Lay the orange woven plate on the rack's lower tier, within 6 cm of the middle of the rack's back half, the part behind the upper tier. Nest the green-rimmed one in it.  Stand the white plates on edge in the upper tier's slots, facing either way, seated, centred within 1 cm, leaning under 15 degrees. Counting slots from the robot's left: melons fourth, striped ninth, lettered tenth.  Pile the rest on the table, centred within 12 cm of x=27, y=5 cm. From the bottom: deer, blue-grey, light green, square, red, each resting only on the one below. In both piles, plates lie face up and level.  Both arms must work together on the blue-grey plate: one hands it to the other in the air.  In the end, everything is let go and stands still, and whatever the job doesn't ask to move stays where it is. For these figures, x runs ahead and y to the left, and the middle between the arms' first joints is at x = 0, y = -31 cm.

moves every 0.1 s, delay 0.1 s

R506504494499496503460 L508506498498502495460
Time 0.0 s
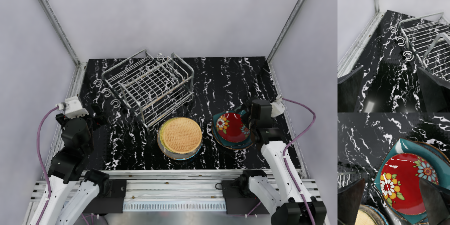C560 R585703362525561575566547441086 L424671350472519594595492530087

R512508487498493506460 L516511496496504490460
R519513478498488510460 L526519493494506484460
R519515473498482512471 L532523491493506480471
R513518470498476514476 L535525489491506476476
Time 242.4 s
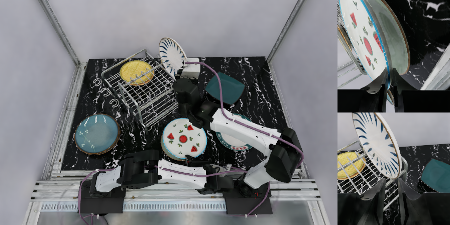C560 R518662385504512599600504496017 L523727324496563578501578437006

R512512495495503486500
R512512495495503486500
R512512496495503486500
R512512496495503486500
R511512496495503486500
R511512496495503486500
R512512496495503486500
R512512496495503486500
R511512496495503486500
R512512496495503486500
R511512496495503486500
R511512496495503486500
R511512496495503486500
R511512496495503486500
R511512496495503486500
R510511496495503487500
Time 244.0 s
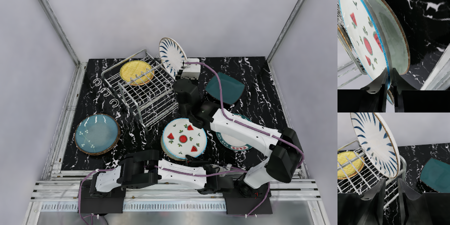C560 R519663384505513599600502495017 L523727324496563578501578437006

R508509497496502489500
R506506498497501491500
R504504499498500494500
R503503499499500495500
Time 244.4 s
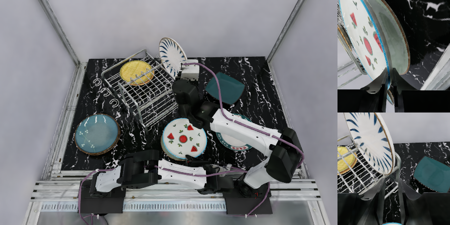C560 R521664384507515599600496493017 L523727324496563578501578437006

R502502499499500495500
R502502499499500496500
R515510496496500499500 L498490499500499497495
R527518493494499502500 L497479498500498494495
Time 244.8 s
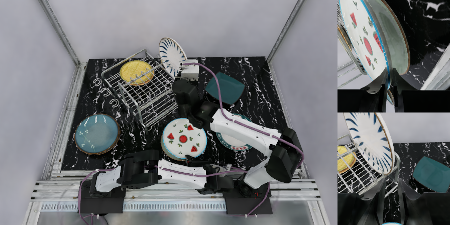C560 R521664384508515599600495493017 L523727324496563578501578437006

R527518494494499502500 L496479498500497494495
R530519494493499506500 L493470496500496491495
R530521495492499509500 L490464495500495488495
R534530493490498509500 L487460494499495487495
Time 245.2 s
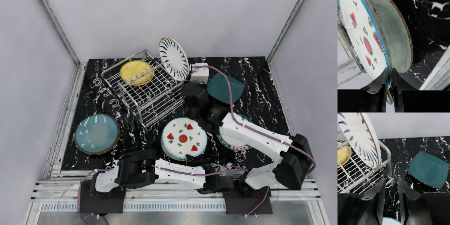C560 R529668381507519598600499493017 L523724323498563578507578437006

R538533491489498510500 L483459493499494485495
R536531490489497511500 L479463492499494486495
R534532490489497511500 L475469491499493487495
R522527492491496509500 L478480493500494491495
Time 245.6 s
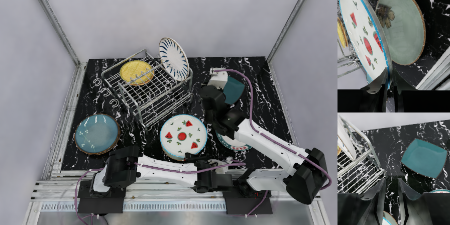C560 R545676377506528596599509491017 L520710321506563577525574438006

R521528492490496509500 L477482493500494491495
R522530491490496510500 L476481492500494489495
R530533490489497511500 L473477491500494487495
R523527491491497509500 L477478493500495489495
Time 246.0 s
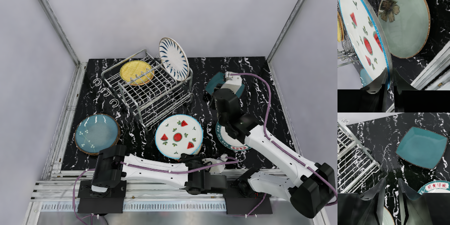C560 R554683375504535594598518489017 L516704318510563577536570438006

R520526490491496509500 L478477494500495488495
R520527489490495510500 L477479494501494489495
R527533487489495511500 L474481492501493488495
R522527489490496509500 L477485494501495491495
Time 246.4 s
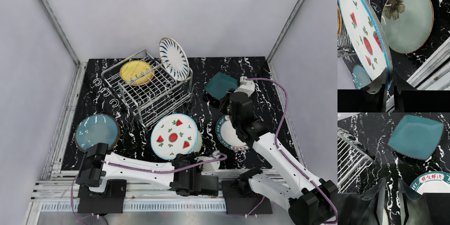C560 R565689372502542591596526486017 L511697315515562577548563439006

R516526487491495510500 L477483494501495490495
R515527487490494511500 L476483495501494489495
R522533484489494513500 L475482494501494488495
R519527487491496510500 L478486495501495491495
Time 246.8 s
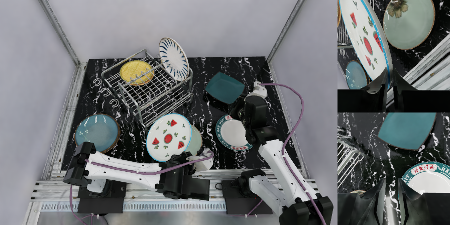C560 R574695368499548588592535482017 L506690312520560577559556441006

R514527485492493510500 L479485496501495490495
R512526483492492510500 L480485498501495489495
R519529480492492512500 L479483496501495488495
R516524484493494509500 L482487497501496490495
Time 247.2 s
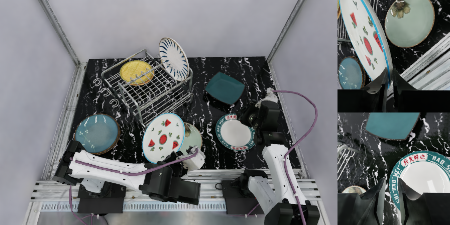C560 R582702364497553585588542477017 L502685310525558577566548443006

R511524482494492510500 L484485499501496490495
R511524480494491510500 L485484501502496490495
R517528476493492512500 L486480500502496488495
R513524480494494510500 L489483500502497490495
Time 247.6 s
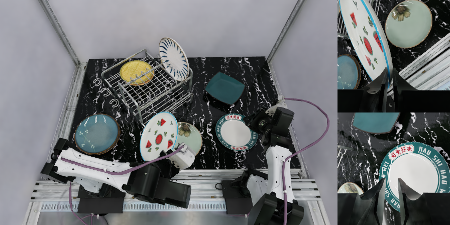C560 R590707359494557582583548473017 L498679308529555578574539445006

R507524478495492511500 L491478503502496489495
R506524474497493511500 L494473505502496487495
R511526469497495513500 L496467505502496485495
R508520475498495510500 L498471504502497487495
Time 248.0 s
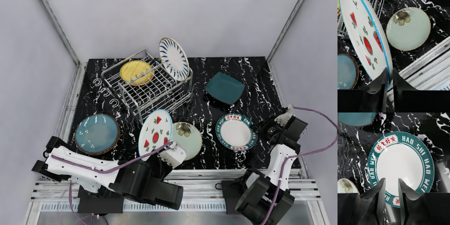C560 R598715352491561579578554467017 L496673308533552579579531447006

R501519476499494512500 L499465508502496486495
R499519475501495513500 L500461512503495485495
R501520473501498515500 L502459513503495485495
R499518477501499515500 L502455519504494484495
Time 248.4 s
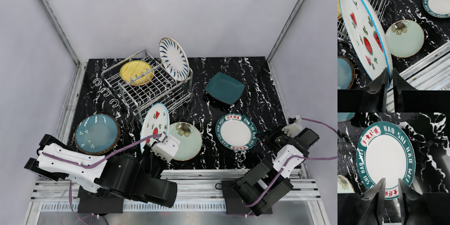C560 R605722343489564576569560460017 L496662309539545580584518449006

R492514484502496516500 L501455525505492484495
R489512489503496516500 L502455529505492485495
R488509495502495516500 L505456532506492485495
R488506501502494515500 L508457534506492485495
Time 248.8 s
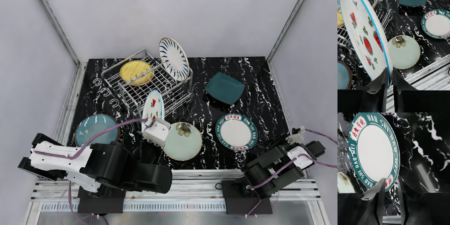C560 R605728337481565574560567456017 L494650317538538584590507456006

R487503505502493515500 L510458535505491485495
R491499508503494513500 L511461538505491486495
R493496510503494511500 L512464540505492485495
R494495511504494510500 L513468543505492485495
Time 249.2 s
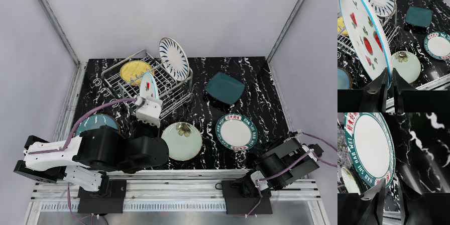C560 R603732337472566570554571455017 L493640329531530590595500468006

R495494510504495508500 L514476530504496487495
R496492508505496507500 L515480530504498487495
R496491507506497505500 L518484532504500487495
R497490506506498505500 L518485541504498486495
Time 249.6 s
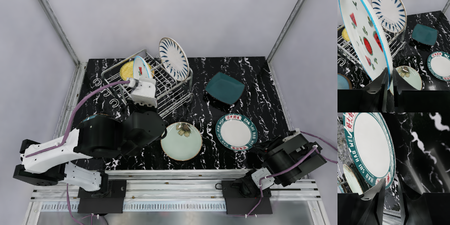C560 R602733338468566568553572455017 L491634339522522595598494479006

R496490506506498505500 L520487532503501488495
R496490506506498505500 L524486531504504487495
R496490506506498505500 L529488534506506486495
R496490506506498505500 L530490543507505485495
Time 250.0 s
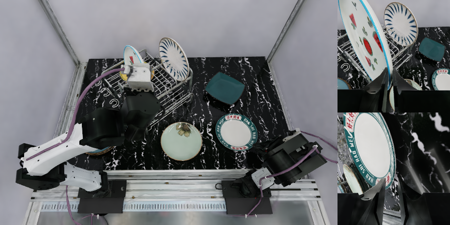C560 R602733338468566568553572455017 L488632350513518598599490489006

R496490506506498505500 L528490535506506486495
R497492505505498504500 L531487535507508485495
R497493504504499503500 L534487534508509485495
R498496502502499502500 L535490537509509485495
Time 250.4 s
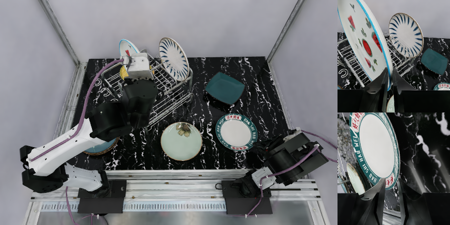C560 R602732339465562570551575459017 L487632361506513599599484496006

R498497501 L533492536509509487495
R499498501 L534490530509511487495
R499498501 L534486525509512487495
L532484521509512487495
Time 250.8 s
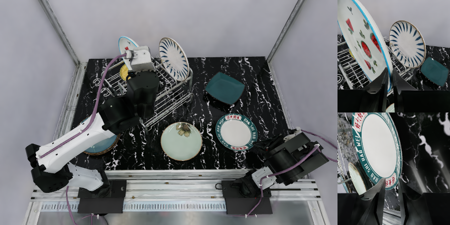C560 R602731340464562570551576459017 L488634370501510599598481501006

L531485519508512488495
L530487517508512489495
L529488516508512490495
L529488516508512490495
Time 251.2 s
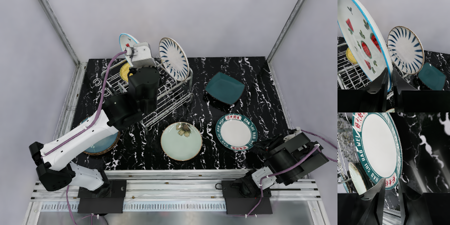C560 R602731340464561570551576460017 L488634373500508600598478502006

L529488516508512491495
L529487514507513491495
L529487511507514492495
L528486508507514492495
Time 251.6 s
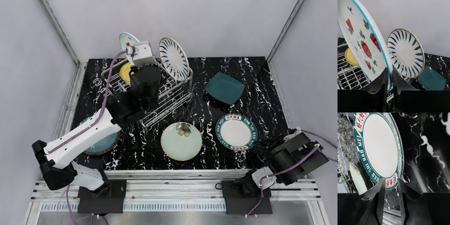C560 R601731340464561571551576460017 L489634376498507600597477504006

L527485507507514491495
L527485507507514492495
L527485507507514492495
L527485507507514492495
L527485507507514492495
L527485507507514492495
L526485507507514492495
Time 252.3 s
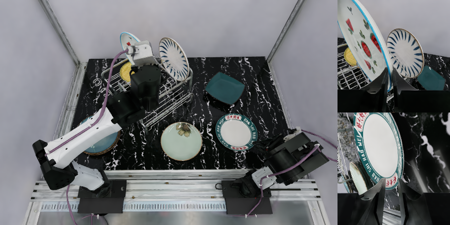C560 R601731340464561571551576460017 L489634376499507600597476503006

L526486506507513492495
L524486503506512492495
L523486502506512492495
L522485501506511492495
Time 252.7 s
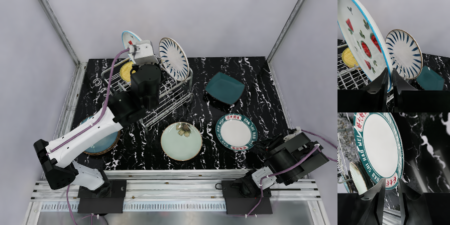C560 R601731340464561571551576460017 L490635377500506600597476501006

L522485501506511492495
L521485501506511492495
L521485501506511492495
L521485501506511492495
L521485501506511492495
L521484501506511492495
L521484501506511492495
L521485501506511492495
L521485501506511492495
L521484501506511492495
L521485501506511492495
L521484501506511492495
R501504500499501503500 L519487501506511492495
R501508500498501505500 L518490500507512493495
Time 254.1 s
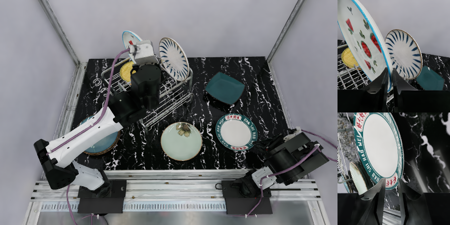C560 R601731340464561571550577460017 L490635377500506600597477501006

R502511500496501508500 L516494500507512493495
R503512500496501509500 L514493499508513493495
R504512501496501508500 L510486497509513491495
R503512501496501508500 L508479496511513489495
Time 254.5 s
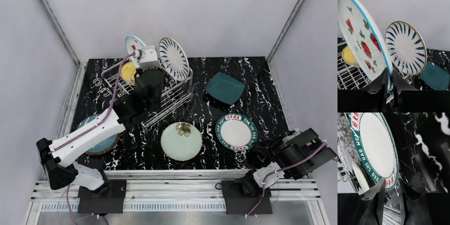C560 R601735340457560567542579456017 L491643378502509600598482499006

R500511502496498507500 L507474495512513488495
R498510505497496505500 L508474495512513489495
R496509507498494504500 L511472496511512489495
R493508507498493504500 L513471497511512489495
